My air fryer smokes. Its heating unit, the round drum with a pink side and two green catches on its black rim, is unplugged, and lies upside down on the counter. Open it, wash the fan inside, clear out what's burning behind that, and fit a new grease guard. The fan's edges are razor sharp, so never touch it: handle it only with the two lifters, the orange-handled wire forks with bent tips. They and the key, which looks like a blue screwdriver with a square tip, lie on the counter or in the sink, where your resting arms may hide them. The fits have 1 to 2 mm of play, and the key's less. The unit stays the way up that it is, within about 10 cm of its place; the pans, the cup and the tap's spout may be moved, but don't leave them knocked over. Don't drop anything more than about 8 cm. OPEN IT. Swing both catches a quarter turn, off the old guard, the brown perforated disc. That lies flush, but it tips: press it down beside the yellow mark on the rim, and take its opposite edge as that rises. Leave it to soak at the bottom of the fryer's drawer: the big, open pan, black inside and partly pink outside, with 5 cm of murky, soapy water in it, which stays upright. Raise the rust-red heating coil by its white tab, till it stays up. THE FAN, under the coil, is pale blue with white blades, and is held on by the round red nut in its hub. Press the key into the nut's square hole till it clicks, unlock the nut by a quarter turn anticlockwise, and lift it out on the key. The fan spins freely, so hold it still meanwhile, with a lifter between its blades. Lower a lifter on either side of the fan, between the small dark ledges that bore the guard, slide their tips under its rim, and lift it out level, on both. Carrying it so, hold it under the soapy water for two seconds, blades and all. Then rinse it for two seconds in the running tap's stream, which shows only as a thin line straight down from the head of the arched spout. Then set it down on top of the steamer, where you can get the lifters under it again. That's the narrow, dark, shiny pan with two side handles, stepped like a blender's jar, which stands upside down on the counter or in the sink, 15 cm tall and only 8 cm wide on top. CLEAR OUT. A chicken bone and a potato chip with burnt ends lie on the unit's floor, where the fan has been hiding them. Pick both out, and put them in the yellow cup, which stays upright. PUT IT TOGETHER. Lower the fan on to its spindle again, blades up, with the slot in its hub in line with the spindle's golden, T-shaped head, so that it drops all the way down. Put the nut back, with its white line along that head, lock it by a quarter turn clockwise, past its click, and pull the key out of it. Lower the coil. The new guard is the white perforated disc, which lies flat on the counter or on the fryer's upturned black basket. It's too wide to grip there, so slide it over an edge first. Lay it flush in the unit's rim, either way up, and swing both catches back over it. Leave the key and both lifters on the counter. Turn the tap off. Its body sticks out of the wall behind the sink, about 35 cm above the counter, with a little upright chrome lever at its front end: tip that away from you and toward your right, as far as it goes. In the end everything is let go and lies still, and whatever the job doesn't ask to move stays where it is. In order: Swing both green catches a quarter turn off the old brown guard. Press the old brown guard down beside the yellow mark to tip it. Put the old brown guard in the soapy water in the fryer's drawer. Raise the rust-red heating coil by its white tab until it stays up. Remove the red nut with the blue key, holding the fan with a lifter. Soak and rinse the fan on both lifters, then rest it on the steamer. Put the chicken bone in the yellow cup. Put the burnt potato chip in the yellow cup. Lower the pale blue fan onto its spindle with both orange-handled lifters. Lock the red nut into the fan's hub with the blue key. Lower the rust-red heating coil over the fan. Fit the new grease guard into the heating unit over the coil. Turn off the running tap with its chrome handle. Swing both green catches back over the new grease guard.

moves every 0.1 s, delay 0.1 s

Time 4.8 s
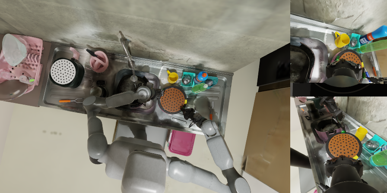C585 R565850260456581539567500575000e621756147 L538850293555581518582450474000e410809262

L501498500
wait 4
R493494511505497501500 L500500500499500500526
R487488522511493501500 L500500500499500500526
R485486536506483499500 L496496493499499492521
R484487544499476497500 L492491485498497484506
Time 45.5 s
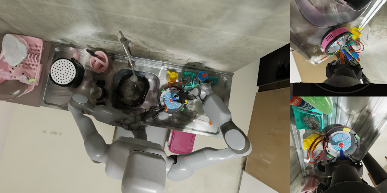C585 R551839276456590494509497400020e608716214 L536833262588530536486443581019e390788265

R501501499499489500490 L496504503500510501490
R501501499499487499490 L494505506501510502490
R501502499499487499490 L495503505501511502490e498468510
R501501499500486500490 L495503506501512501490e501466511
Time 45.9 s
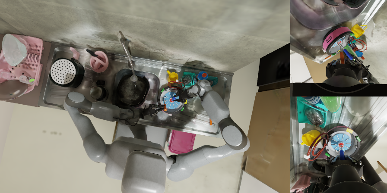C585 R551839276457589487525497403020e606716218 L535835263592531523499443582019e388778268

R501501499500487500490 L495504506501512502490
R501501500499492499490 L496504507501507501490
R501501500499493499490 L496502508501505501490
R501501499500490500490 L496503504501507501490e505481507
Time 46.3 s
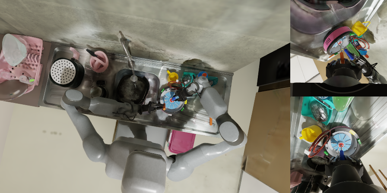C585 R551839276460589480539497408020e603717223 L534835264594532510511443581019e388769271

R501501499500493500490 L497502505501505501490e507480508
R500501500500495500490 L497502505501504501490
R500501500500493500490 L497501503500505500490
R500501499499494500490 L497501504500504500490
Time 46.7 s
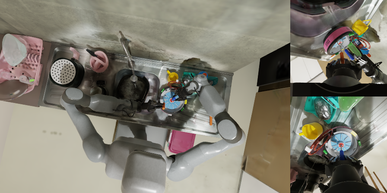C585 R551839275462589476548497412020e602717225 L534836265595532503517442580019e390764273

R500501500499496500490e503508502 L497501504500503500490e506487505
R501501500e505507499 L498501502e506489505
R500501499 L499502501
hold
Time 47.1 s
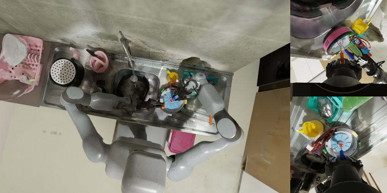C585 R551839276463589474552496415020e602719227 L533836266595532500520442579019e391761274

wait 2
L500500503
L501500506
L502499508
L503499509e508491505
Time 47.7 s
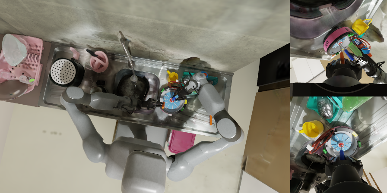C585 R551839276463589474552497415020e602719226 L533836267595532499520442579019e392760274

Re506506496 L503499510e510489506
Re507507496 L502499510
L501499506
L501499503
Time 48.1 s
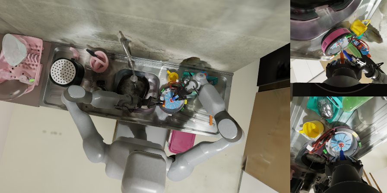C585 R551839276463589474552497415020e603720226 L534836270595532499520442579019e394758276

hold
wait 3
L500496499
R500500499 L499493497
R500500499500505499490 L499494497
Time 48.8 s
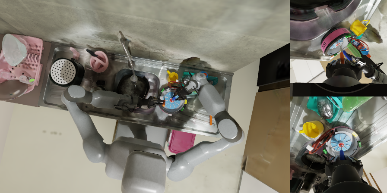C585 R551839276463589474552497415020e603720225 L534835270595533500520442579019e394757276

R500500500500511499490 L500497497
R501498499500508500490 L500499497e507492504
R501496499 L500499498e508490505
R501494500 L500501497
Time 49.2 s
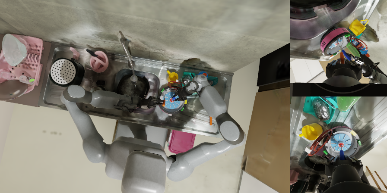C585 R551839276461589478544496410020e605720223 L534834270595532500520442579019e395756276

R500493501
R500492501 L500496499
R500491501 L500491500
R500485501 L500488500e503485501
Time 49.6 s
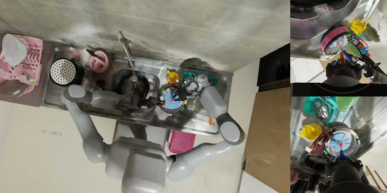C585 R551838275461589477544496410020e605719222 L534833269595532499520442579019e395754277

R500481501 L500488501e503484501
R500474502 L500493499
R500470503 L500497499
R499479506
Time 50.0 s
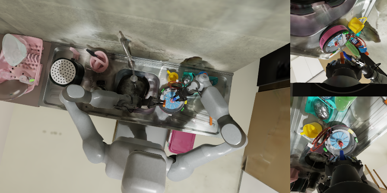C585 R551831274461589476544495410020e605717220 L534830270595532500520442579019e395751277

R499490506
R500496503
R500497503
R500497503
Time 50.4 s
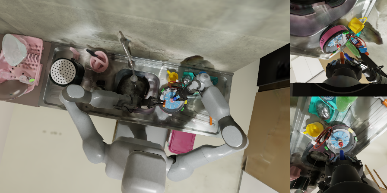C585 R551828275461589477544496410020e605715219 L534830270595532500520442579019e395750277

R500497503
R501498502
hold
hold
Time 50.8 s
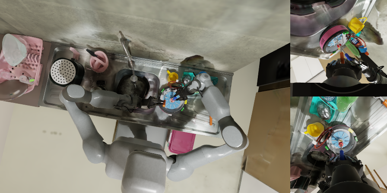C585 R551827275461589477544496410020e606715218 L534830270595532500520442579019e396750277

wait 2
R504492501499505502490 L506497498493499502490
R508483501498510504490 L513493495485497504490
R518485503496521508490 L520486493481497505490
R526492503494529512490 L522484492479497505490
R532497502493533516490 L523483492478497505490
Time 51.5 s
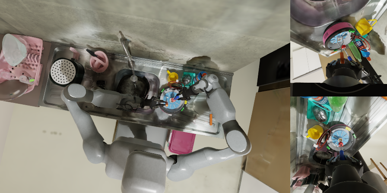C585 R554822276450585483525495403020e610717211 L539827267592538496519464591019e399747278

R532496502493533518490e526522458 L522484492478497505490e509500504
R531494502493532520490e523524458 L520487494481497504490e508504504
R531494502492532521490 L518491496483497504490
R528494501492530523490 L511503495490498503490
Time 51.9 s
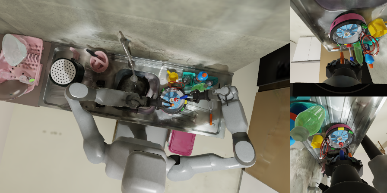C585 R565819278426568503483486403020e620727196 L547822264589543487516495598019e403746280

R527494500491529525490 L505509497497499501490
R524494500490527526490 L500510498
R522495498489526527490 L500505499
R518495497488524527490
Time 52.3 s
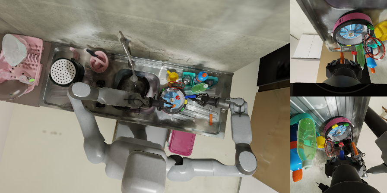C585 R575814279413540529456463418020e625740180 L549824262589544486515501599019e406748281

R515494497487523528490
R511494496485521529490
R508494495484520529490
R504494494483519529490
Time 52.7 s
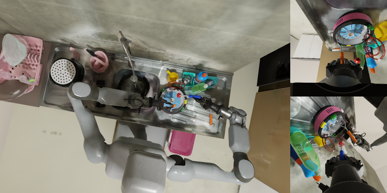C585 R581811279415514551455431444020e625753166 L549824262589544486515501599019e406748281

R502489495484519529490
R500487495484519529490
R499488493483518529490
R497493490481517528490e477506452
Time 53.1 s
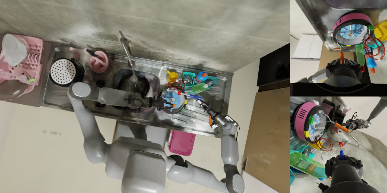C585 R582807278430498571477406475020e618770144 L549825262589544486515501599019e406748281

R495496489480517527490e480489457
R492503487477516525490
R491505486477516525490
R493505486477516525490
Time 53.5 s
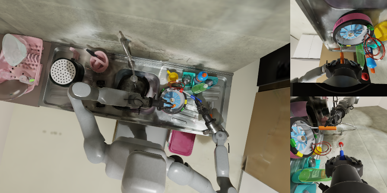C585 R582806276451498587513401505020e609769127 L549825262589544486515501599019e406748281

R493509485477516525490e480471470
R495515483477516524490e481471474
R495521481476516524490
R501529479477517525490
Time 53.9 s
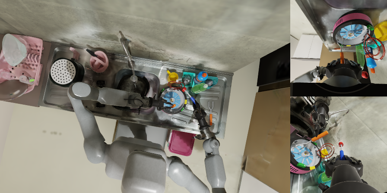C585 R582811271473514595551418527020e602761116 L549825262589544486515501599019e406748281

R505534477479516525490
R513547475481514525490
R519553475484513526490
R526561475486511524490
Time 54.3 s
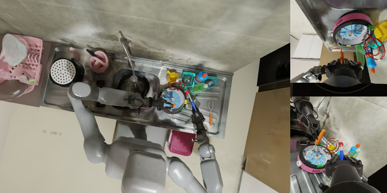C585 R587825263485533593582452530020e598755112 L549825262589544486515501599019e406748281

R527561476489508522490
R528561478492505521490
R528560480493503520490
R523552485494501515490e518516521
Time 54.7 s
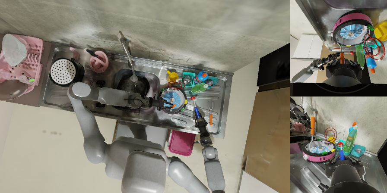C585 R597848253483539590596485524020e602757116 L549825262589544486515501599019e406748281

R517543490496500510490e514518518
R509531496498499506490
R504527498499499503490
R499521501e503517507
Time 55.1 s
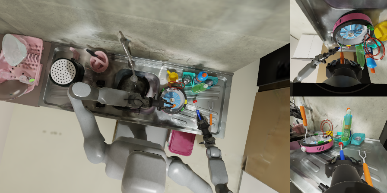C585 R604864249478541589597499524020e607763123 L549825262589544486515501599019e406748281

R498520501e498519502
R499510502
R499503501
R499502499
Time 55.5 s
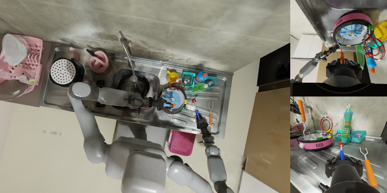C585 R604870250478540589597500524020e608768124 L549825262589544486515501599019e406748281

R499502498
R499502498
R499502498
R499501498
R499501498
R499501499
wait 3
R500501499499500500517 L500500501500500500507
R500501499499500500517
R500500500500500500515
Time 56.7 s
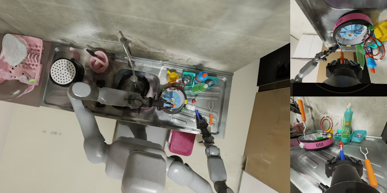C585 R604870249477541588597500525026e608768124 L549825262589544486515501599019e406748281

R500497503501500500505
R500497503
R501498502
R500498502
R502486497 L500500499
R503474493499501500500 L499500498
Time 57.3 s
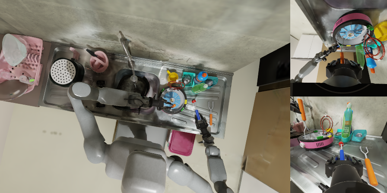C585 R604869249477541588597500525036e607766123 L549825262589544486515501599019e406748281

R517470482491507499500 L499500496
R529469473483512499500e471461464 L499500494
R544470468478513498500 L499501493
R553474467475513497500 L498501493
